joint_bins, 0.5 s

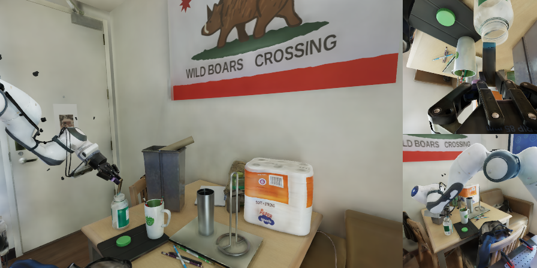R joints 46 38 -11 -86 -44 113 111, 650 293 244, 42 -58 -70, 81 59 -1, 23. Camera 218 -619 569, 75 65 -11, 66 -75 -2

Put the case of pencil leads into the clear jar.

127 128 129 128 128 128 128 0
